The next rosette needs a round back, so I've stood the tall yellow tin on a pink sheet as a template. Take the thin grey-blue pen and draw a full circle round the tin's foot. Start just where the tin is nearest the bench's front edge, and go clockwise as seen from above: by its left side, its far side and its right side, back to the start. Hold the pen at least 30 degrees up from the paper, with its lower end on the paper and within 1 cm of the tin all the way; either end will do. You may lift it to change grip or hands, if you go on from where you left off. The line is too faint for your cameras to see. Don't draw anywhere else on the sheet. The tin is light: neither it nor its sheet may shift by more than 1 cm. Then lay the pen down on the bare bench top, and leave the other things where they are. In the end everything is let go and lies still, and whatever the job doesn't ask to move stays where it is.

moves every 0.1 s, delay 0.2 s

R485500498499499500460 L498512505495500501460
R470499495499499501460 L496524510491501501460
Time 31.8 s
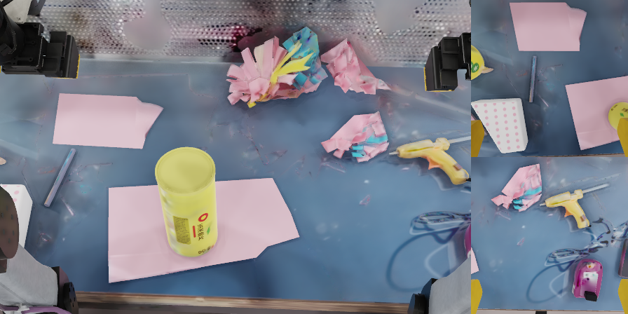C549 R583622389500590543600501497093 L427620395504588547600499494093

R464499493499499501460 L494530513488501501460
R463498490499501501460 L493534514487501502477
R465496487499503501463 L493531513488502503488
R463496485499504501482 L493531512489502503500
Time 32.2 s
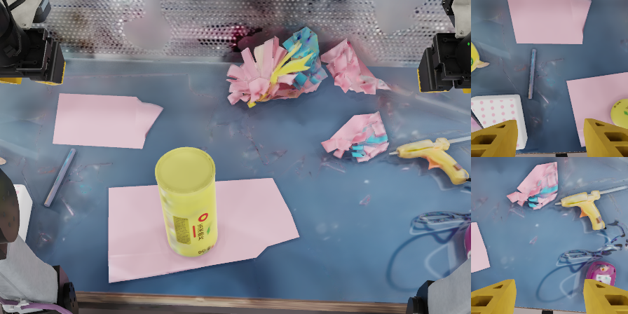C549 R573622390496591542600503503034 L426626398504592538600498495038

R463497484499505501500 L492534513487503503500
R464498483499505501500 L492538514486503504500
R475498485499506501500 L493533512488503503500
R476498486499506501500 L494532511488503503500
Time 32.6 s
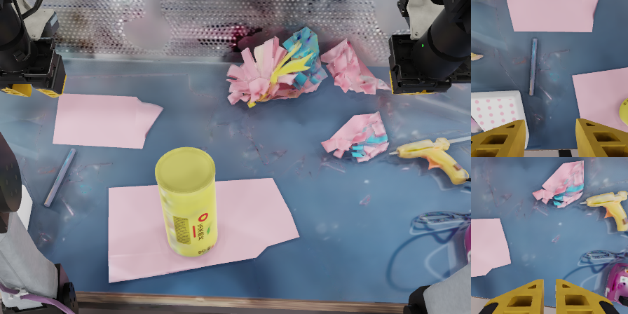C549 R557622388493591542600505507003 L424637402503597525600498495032

R474498486499506501500 L494533510488504503500
R472498487499504501500 L495531510488504503500
R471499489498504501500 L495533510487504503500
R470500492498505501500 L495532510487504504500
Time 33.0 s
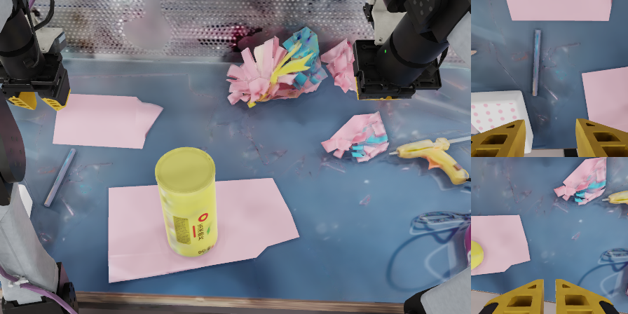C549 R545622385490590541599507508003 L422648405502599511600499494032

R469499493498504501500 L495529510488504504500
R468496493499504501500 L495529512488504504500
R467494494500504502500 L494529513488504503500
R472495494500504501500 L495526510489504503500
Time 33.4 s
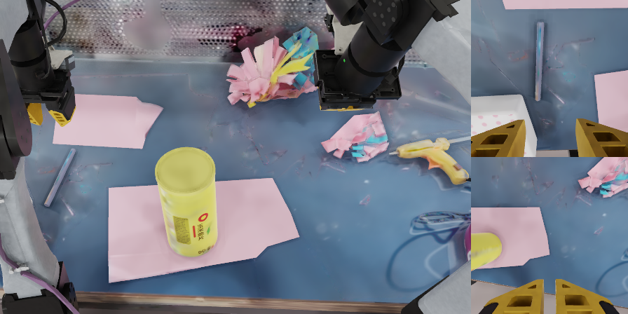C549 R532624382487592538599510510003 L420660408500600497600500493032

R471497495499503501500 L495527507488505503500
R469497495499503501500 L495527506487505503500
R467497495498502501500 L496527507487505503500
R465499494498501501500 L496530504485505503500
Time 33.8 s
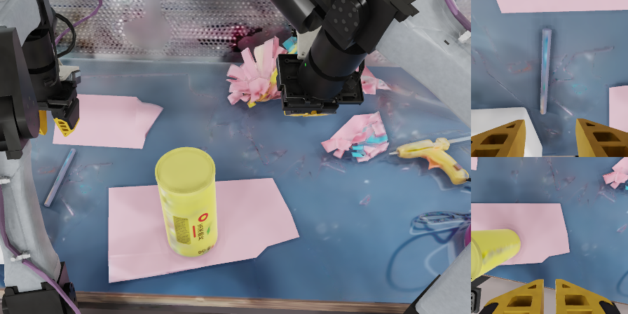C549 R520625380484592536599512512003 L418670412498599486600501492032

R465501494497501501500 L497532500484505503500
R469501494498501501500 L497528497484504503500
R468502494497500501500 L499516492487504502500
R465503493496499501500 L500503490490503501500
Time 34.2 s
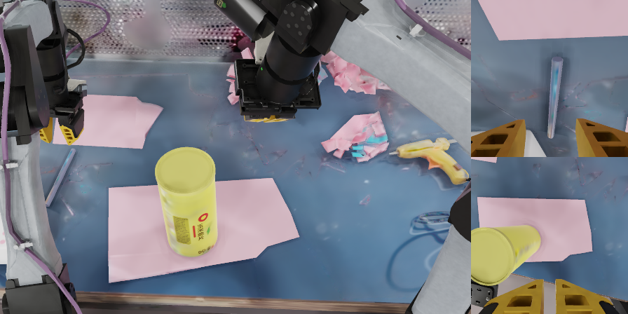C549 R507626379481593532598515514003 L416682417495597477599502489032

R467503494496499501500 L502494489492503500500
R466508491494498501500 L502493489493503500500
R467511490493497501500 L502495488492503500500
R469510490493497501500 L502495488492503500500
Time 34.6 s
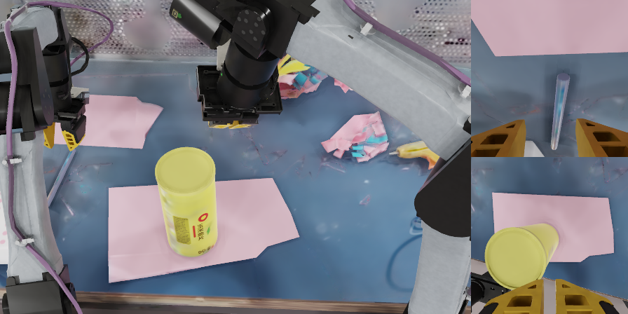C549 R495629378480593529597516516003 L416685418494596473599503489032

R475513491492496502500 L503496489493503500500
R481514492493496503500 L503498490494502500500
R485514494494495504500 L502500491495501499500
R487515495494495503500 L500501495496500499500
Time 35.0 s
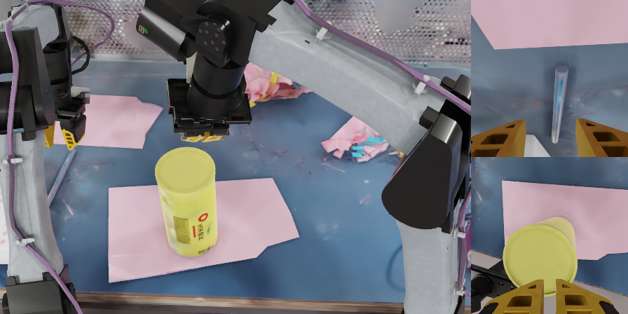C549 R486634376478595522597518519003 L416684416493595471599503487032

R488514495495495502500 L499501497
R489512496496495502500 L499500500
R491513497497496501500
R494514498497496500500
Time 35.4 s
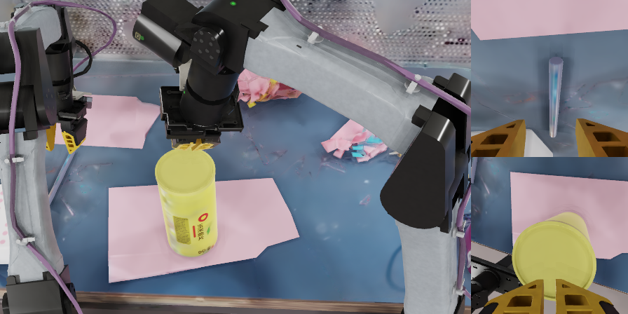C549 R482637375474595517595522521003 L417684415493594466599502485032

R496513498498497500500
R497513499499497500500
R498510498
R499504499
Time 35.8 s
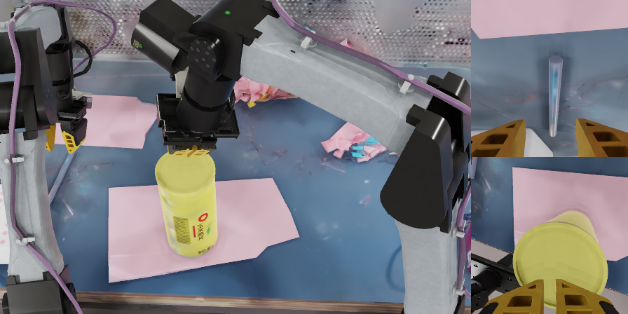C549 R481641374473595515595523522003 L417684415493594466599502485032

R499499499
R500497498
R501498497
R501498497
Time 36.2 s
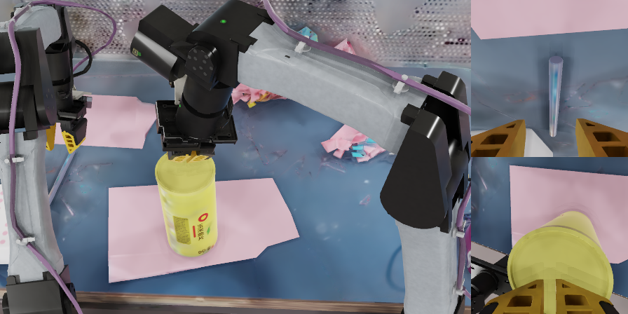C549 R480643375473595515595523522003 L417684415493594466599502485032

R501498498
R501497498
R502497498
R502497499
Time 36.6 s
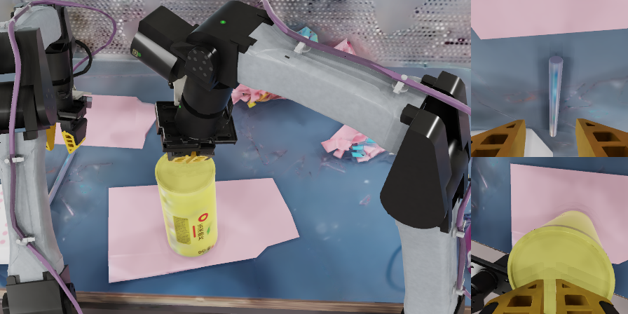C549 R480643374473595514594523523003 L417684415493594466599502485032

R502497499
R502497499
R502497499
R502497499
R501498499
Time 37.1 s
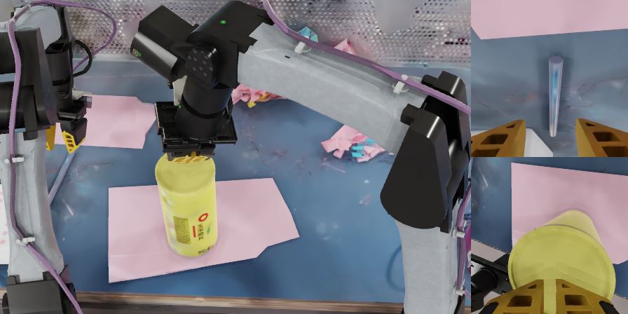C549 R480643374473595514594524524003 L417684415493594466599502485032

hold
hold
hold
R502507500 L501509501498500500500
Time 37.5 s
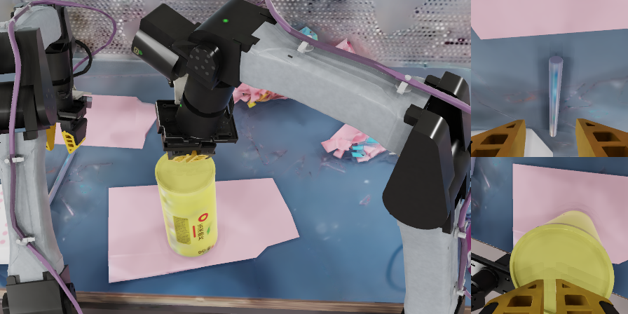C549 R480642374472595514594524524003 L417684415493594466599502485032

R503513501 L502518501496500500500
R503517501 L502524500493500499500
R497514503 L501525498491500499500
R501519501498500497500 L501517498494500499500
R505525498496500493500 L501509497496500500500
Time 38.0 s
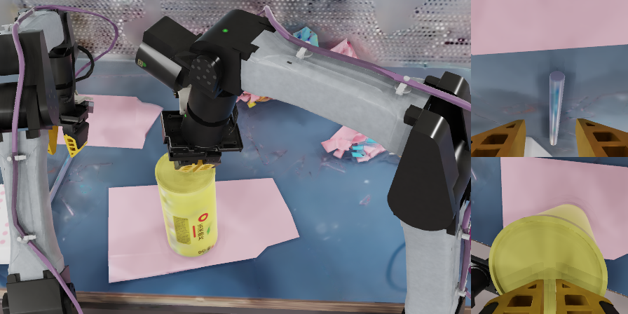C549 R483647373475596512595521523003 L417689415494593463599501485032

R510533495493500489500 L502503496
R510534495493500488500 L502502496
R513538494492500486500 L502502496
R516542492491500484500 L502502496
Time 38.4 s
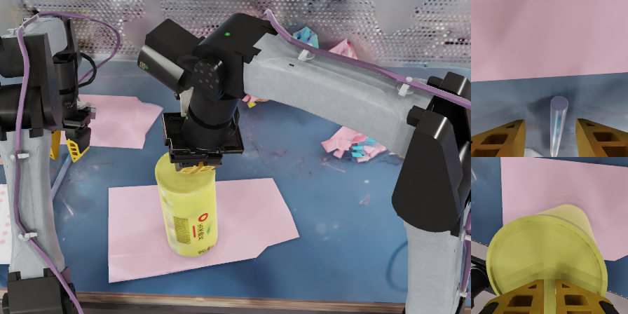C549 R483647372475596513595522523003 L416692416494592461599500485032

R518546491490500482500 L502502496
R520548489489500481500 L502503496
R522550488488500480500 L502502496
R524552487487500479500 L502502496
R524553487487500478500 L502502496
R526555486486500477500 L501502497
R527556485486500476500 L501501497
R527556485486500476500 L500501498
R527556485486500476500 L500500498
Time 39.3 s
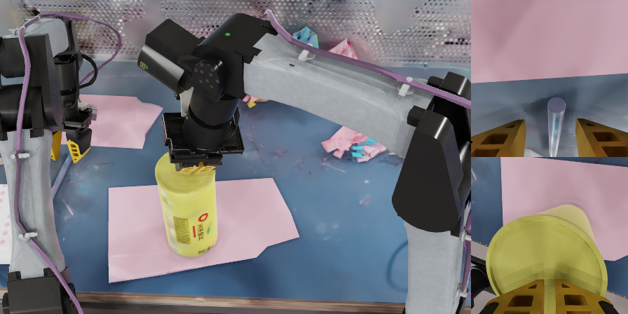C549 R483647372475596513595522523003 L417692415494591460599500485032

R527556485486500476500
R527556485486500476500
R527556485486500476500
R527556485486500476500
R527556485486500476500
R527556485486500476500
R527556486486500476500
R527556485486500476500
R527556485486500476500
R527556485486500476500 L500500500500500500469
R527556485486500476500 L500500500500500500469
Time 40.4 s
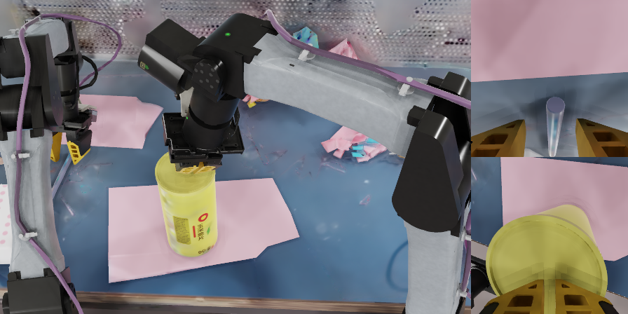C549 R483647372475596513595522523003 L417693415494591459599500485032

R527556485486500476500 L500500500500500500489
R527556485486500476500 L500500501500500500493
R527556486486500476500 L500500501500500500493
R527556486486500476500 L500500500500500500493
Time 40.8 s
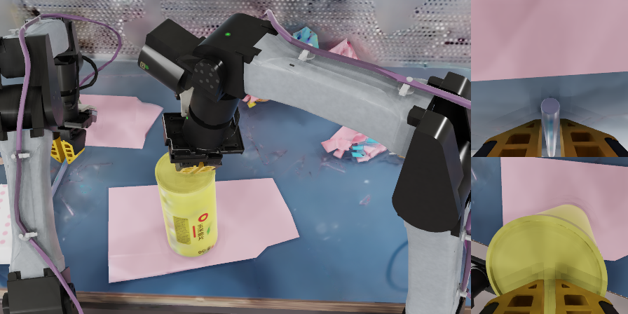C549 R483647372475596513595522523003 L417693415494591459599500485009

R527556485486500476500 L500485501505500501493
R527556485486500476500 L500471501509500501493
R527556485486500476500 L504460493513503494493
R527556485486500476500 L508450491518506488493
R527556485486500476500 L510446492524509483493
R527556486486500476500 L512449498527511480493
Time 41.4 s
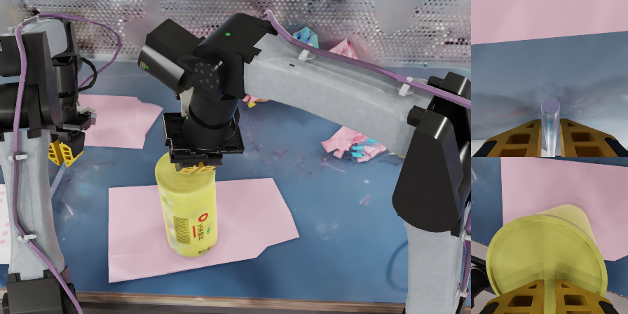C549 R483647372475596513595522523003 L418689410495591458599498484009

R527556486486500476500 L511455499528511479493
R527556486486500476500 L512459500528512480493
R527556485486500476500 L514460498529513480493
R527556485486500476500 L515459497530514480493
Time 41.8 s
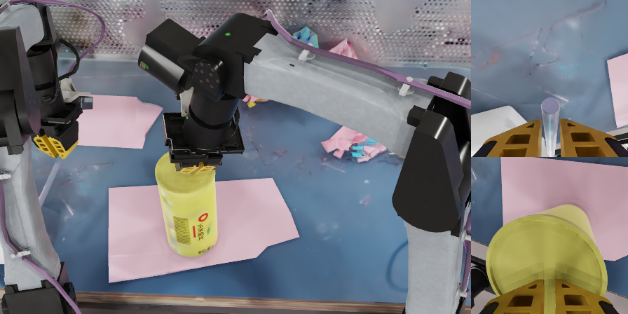C549 R483647372475596513595522523003 L421675403508596473596485475009

R527556485486500476500 L517460493531515480493
R527556486486500476500 L518462490531515480493
R527556485486500476500 L522466486530516479493
R527556486486500476500 L524468485530516479493
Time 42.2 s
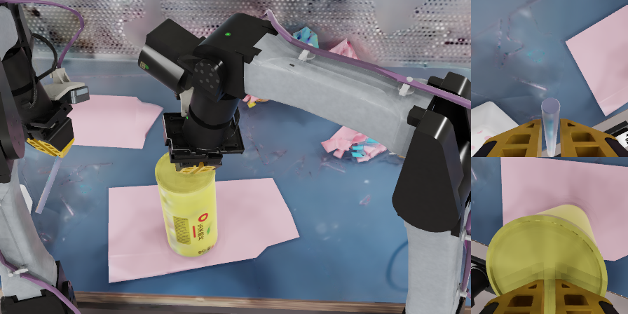C549 R483647372474596513595522523003 L426665395525596489588473462009

R527556485486500476500 L518475495525512485493
R527556485486500476500 L520477493525512485493
R527556486486500476500 L523478488526512484493
R527556485486500476500 L520481489523510486493
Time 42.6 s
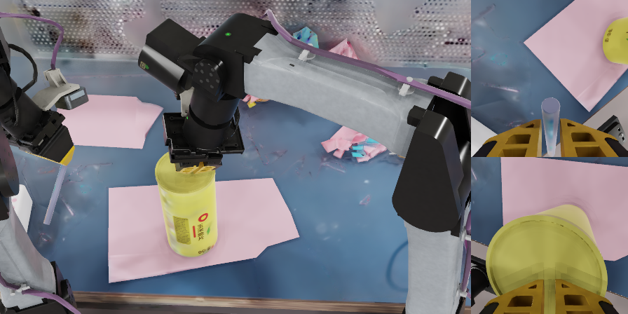C549 R483647372474596513595522524003 L431659387541591500578466448009

R527556485486500476500 L523479488525510486493
R527556485486500476500 L527480485525510484493
R527556486486500476500 L523483486522509486493
R527556486486500476500 L526482485524509485493
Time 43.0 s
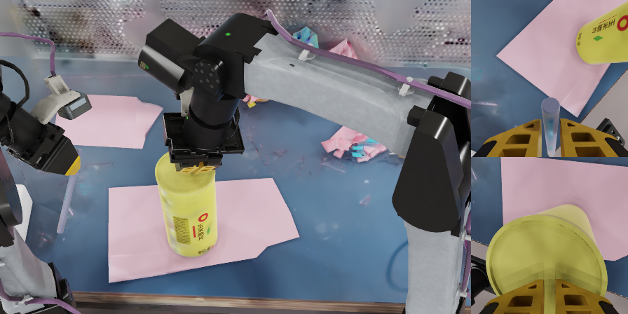C549 R483647372474596513595522524003 L437657380552585508568463437009

R527556485486500476500 L530482484525509483493
R527556485486500476500 L526484485522507485493
R527556485486500476500 L529483485524507484493
R527556485486500476500 L531483484526507483493
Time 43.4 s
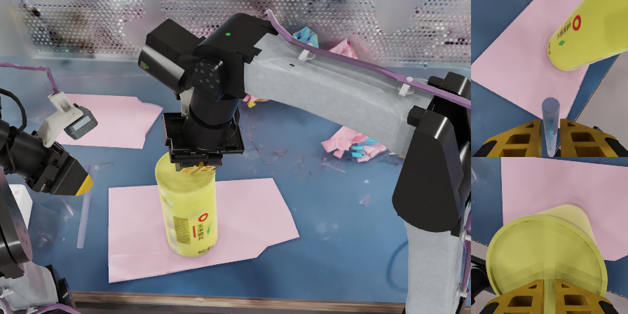C549 R483647372474596513595522524003 L444656371564576513558463427009

R527556485486500476500 L527485486522506485493
R527556485486500476500 L529483486524506485493
R527556486486500476500 L531483486526507483493
R527556486486500476500 L526485489523505486493
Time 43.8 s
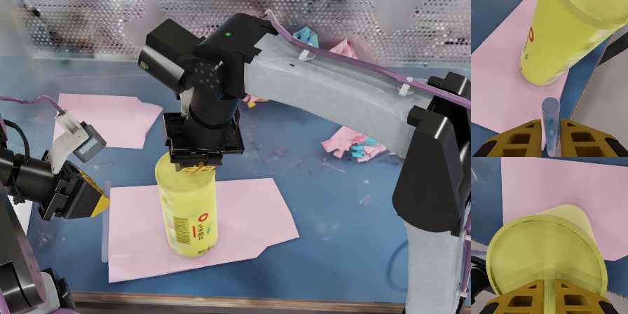C549 R483647372474596513595522524003 L452655364574564518548467419009

R527556486486500476500 L527483488524506485493
R527556485486500476500 L530482488526508483493
R527556485486500476500 L534482483528512483493
R527556485486500476500 L533479483529513483493
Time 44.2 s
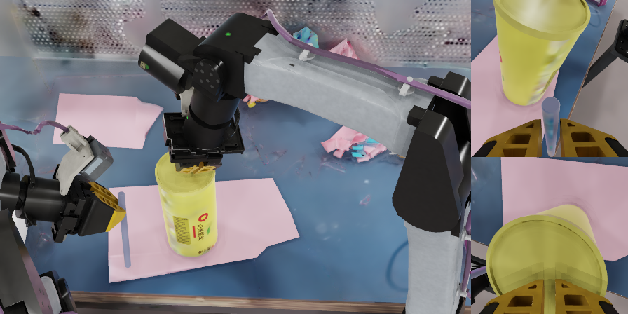C549 R483647372474596513595522524003 L460655358583552521540473412009

R527556485486500476500 L529476488530514485493
R527556485486500476500 L526475491530515486493
R527556486486500476500 L523475497531516487493
R527556486486500476500 L521476501531515488493
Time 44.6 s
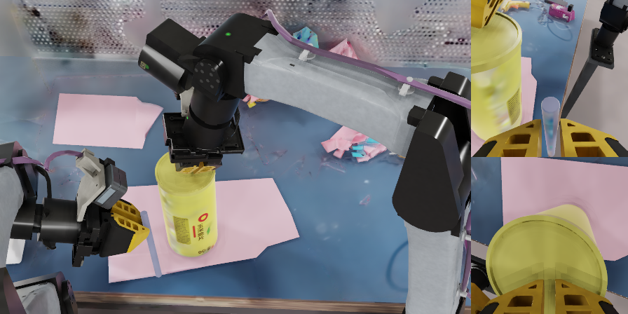C549 R483647372474596513595522524003 L470653350591538514521486403009

R527556486486500476500 L519483505532513487493
R527556485486500476500 L517489508533512486493
R527556485486500476500 L511499510529507486493
R527556485486500476500 L507503511526504487493
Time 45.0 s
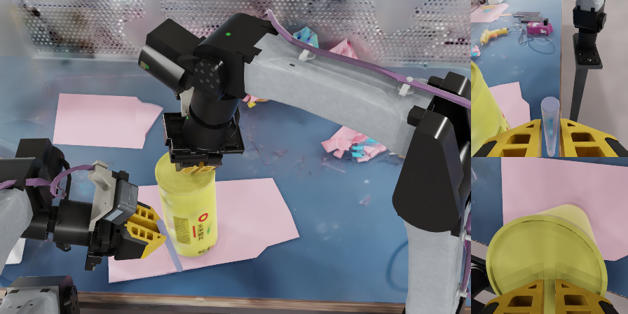C549 R483647372474596512595522524003 L476651347595530504503506400009

R527556486486500476500 L504503510523502488493
R527556486486500476500 L503499509522502489493
R527556485486500476500 L502495508521502489493
R527556485486500476500 L502492507519502490493
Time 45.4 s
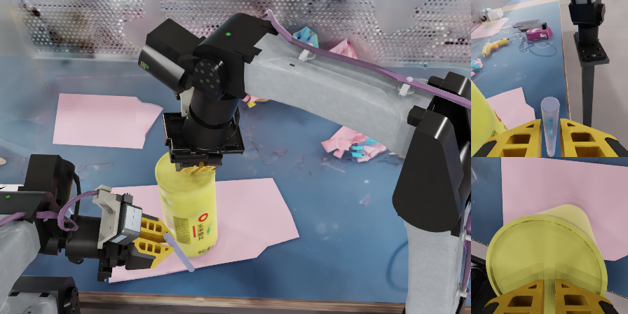C549 R483647372474596512595522524003 L478658347597524505500517402009

R527556486486500476500 L502490507516503493493
R527556486486500476500 L502490508513504496493
R527556485486500476500 L502490508511504497493
R527556485486500476500 L502490510512503498493
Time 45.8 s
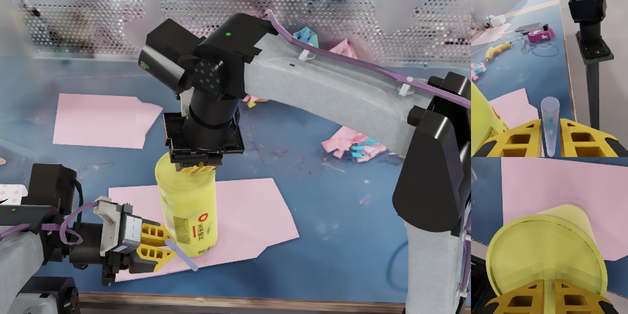C549 R483647372474596512595522524003 L478662348598521505500522402009

R527556485486500476500 L502488511514504499493
R527556486486500476500 L502487511516504499493
R527556486486500476500 L502487511516503499493
R527556486486500476500 L502486509517503499493
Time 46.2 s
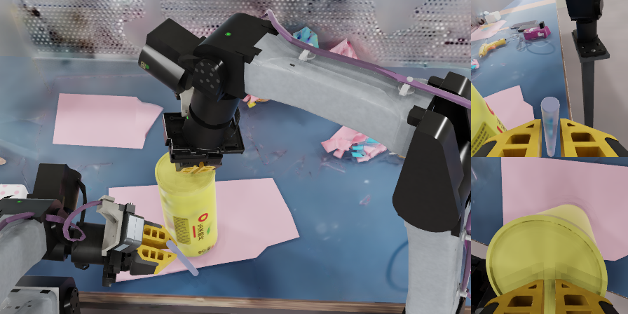C549 R483647372474596512595522524003 L478663348597522502498518402009

R527556486486500476500 L502486509517503499493
R527556485486500476500 L501485510517503498493
R527556485486500476500 L501485510516502498493
R527556485486500476500 L501488508513502499493
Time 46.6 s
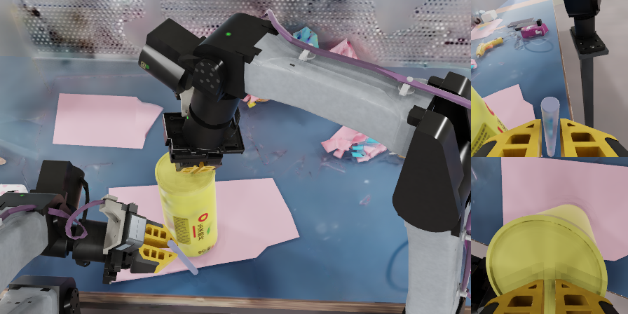C549 R483647372474596512595522524003 L478663348597524501495522403009

R527556486486500476500 L501493505510502499493
R527556486486500476500 L501495504508502500493
R527556485486500476500 L501497502506502500493
R527556486486500476500 L501498501504502500493
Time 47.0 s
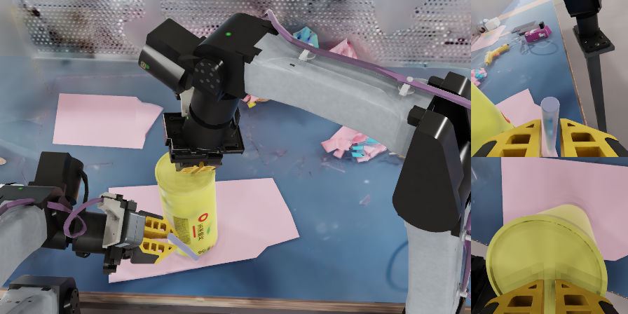C549 R483647372474596512595522524003 L478661350597524501494532405009

R527556486487500476500
R527556485486500476500
R527556486486500476500
R527556485486500476500
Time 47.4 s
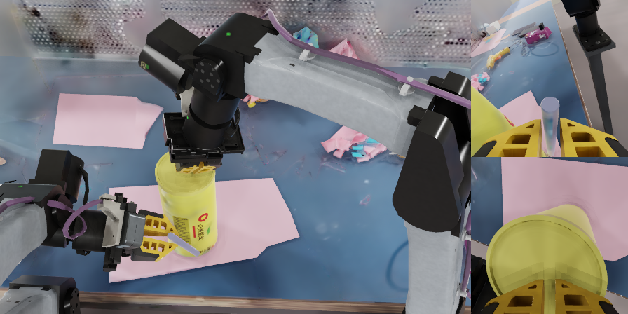C549 R483647372474596512595522524003 L479661350597524501492536407009

R527556485486500476500
R527556486486500476500
R527556486486500476500
R527556486487500476500
R527556486487500476500
R527556485486500476500 L500506501502501503493
R527556486486500476500 L499511501504503505493
R527556486487500476500 L498516502506504507493
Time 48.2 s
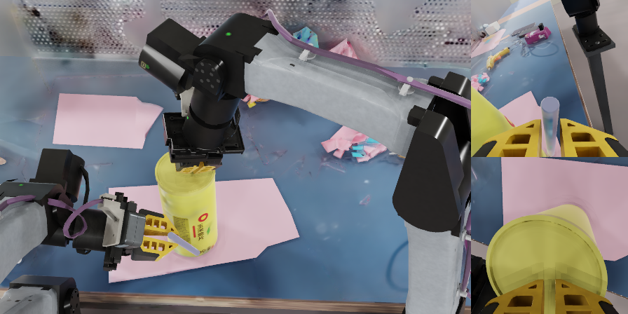C549 R483647372474596512595522524003 L479661351597524500492536407009

R527556486487500476500 L497518502508505508493
R527556485486500476500 L496520500507505508493
R527556486486500476500 L496520499506505508493
R527556486486500476500 L494519501506503508493
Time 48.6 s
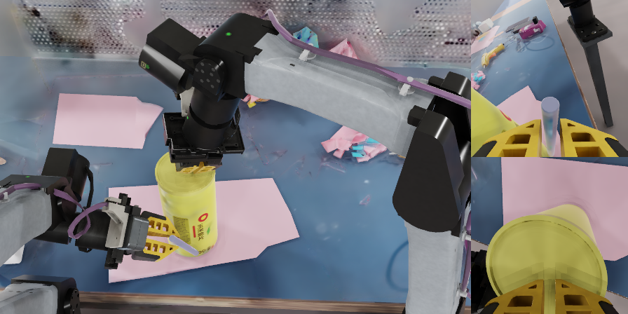C549 R483647372474596512595522524003 L478664351596528497486539409009

R527556485487500476500 L493517503506502507493
R527556485487500476500 L492517500502500507493
R527556486486501476500 L491518495498497507493
R527556486487501476500 L488517496496493507493
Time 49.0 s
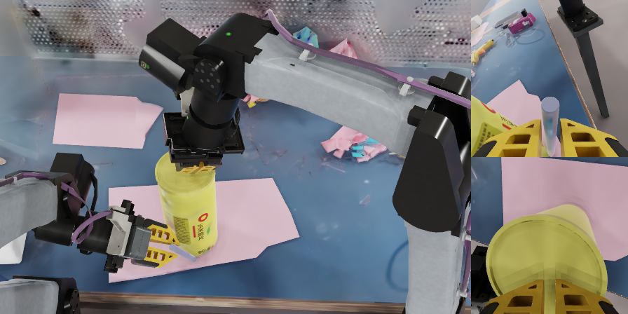C549 R483647372474596512595522524003 L478669351594532494480540411009

R527556486487501476500 L486517497494490507493
R527556486487500476500 L484516500492487505493
R527556486487501476500 L484514502491486504493
R527556486487501476500 L484512506490486502493
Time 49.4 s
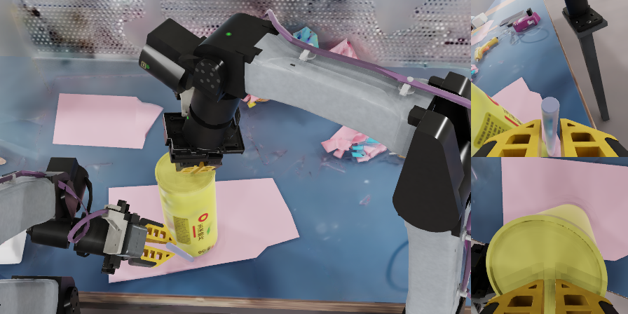C549 R483647372474596512595522524003 L476669352595530498486537408009

R527556486486501476500 L485510510491486500493
R527556487487501476500 L485507514491486498493
R527556486487501476500 L485504517493487497493
R527556486486500476500 L484504519492488497493
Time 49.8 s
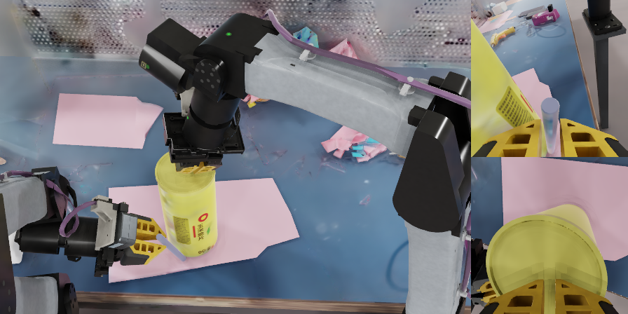C549 R483647372474596512594522524003 L473668355596526509502526404009

R527556486486501476500 L484503520492489497493
R527556486487501476500 L484504521491491499493
R527556486487500476500 L484505521491492499493
R527556486487501476500 L485506521489494501493
